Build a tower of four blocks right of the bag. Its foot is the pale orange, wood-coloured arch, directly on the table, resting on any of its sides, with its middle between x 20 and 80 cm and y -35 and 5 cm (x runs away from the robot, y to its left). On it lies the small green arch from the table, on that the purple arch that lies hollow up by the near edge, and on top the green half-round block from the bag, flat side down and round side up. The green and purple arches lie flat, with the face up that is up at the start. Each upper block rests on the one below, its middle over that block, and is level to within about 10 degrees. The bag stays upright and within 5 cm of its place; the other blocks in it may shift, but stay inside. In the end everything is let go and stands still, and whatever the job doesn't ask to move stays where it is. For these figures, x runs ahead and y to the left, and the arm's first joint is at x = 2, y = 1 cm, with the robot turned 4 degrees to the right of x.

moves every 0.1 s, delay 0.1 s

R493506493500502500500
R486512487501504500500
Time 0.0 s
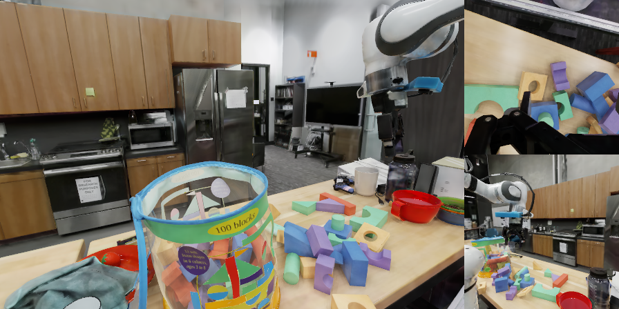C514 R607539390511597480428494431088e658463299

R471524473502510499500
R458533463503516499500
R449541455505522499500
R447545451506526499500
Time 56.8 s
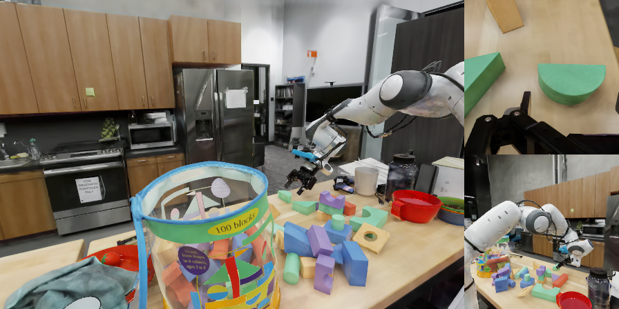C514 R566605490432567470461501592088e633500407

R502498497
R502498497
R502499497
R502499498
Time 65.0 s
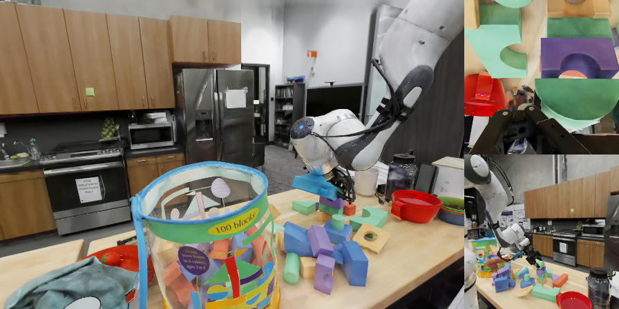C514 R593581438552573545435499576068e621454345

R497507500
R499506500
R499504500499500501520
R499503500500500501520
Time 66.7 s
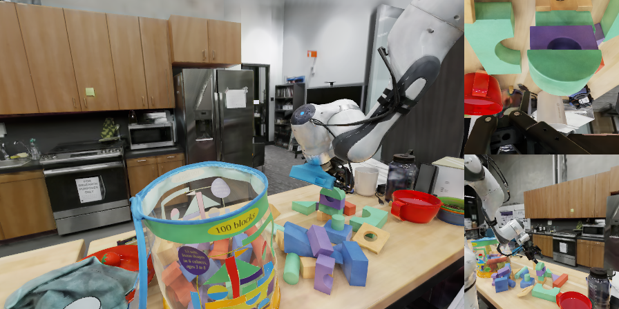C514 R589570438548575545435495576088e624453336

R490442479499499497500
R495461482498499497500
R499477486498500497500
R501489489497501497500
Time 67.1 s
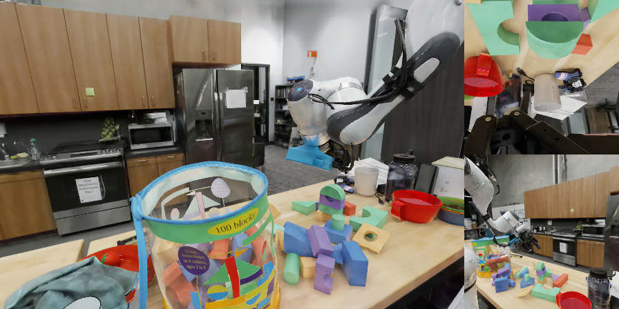C514 R586557435548574548434494575088e626452327

R502495490496501497500
R501496490496501497500
R500496490496500497500
R499496492498500498500
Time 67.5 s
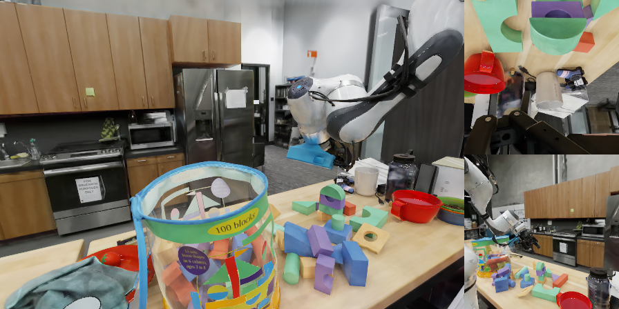C514 R587556434549574546435496576088e627452326

R498496495
R500496498
R501497499
hold
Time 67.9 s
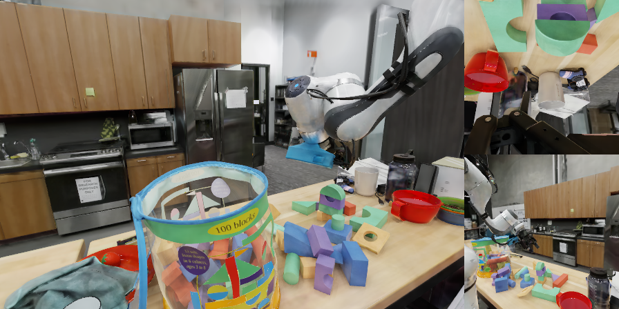C514 R586555433550574545435498576088e627452326

hold
hold
hold
hold
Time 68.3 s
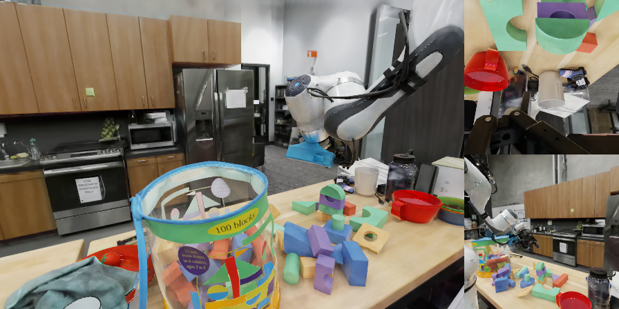C514 R586555433550574545435498576088e627452325

hold
hold
hold
hold
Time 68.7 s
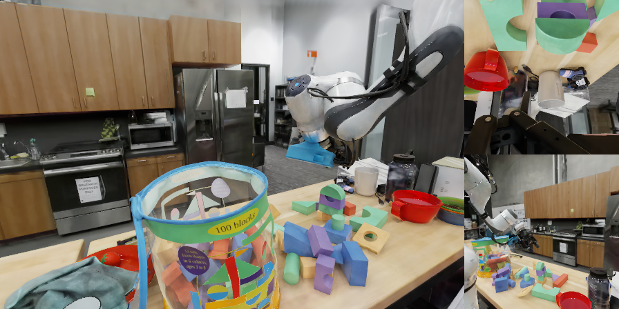C514 R586555433550574545435498576088e627452325

hold
hold
hold
hold
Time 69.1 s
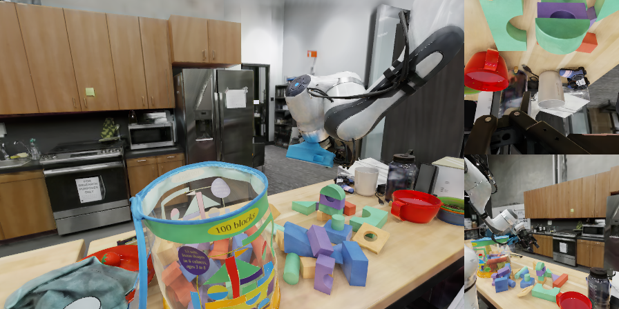C514 R586555433550574545435498576088e627452325

hold
hold
hold
hold
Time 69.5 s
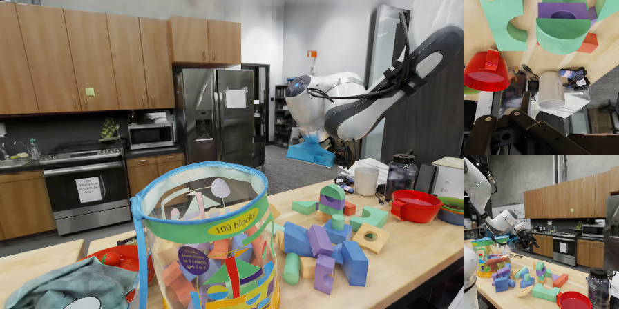C514 R587555433550574545435498576088e627452325

done
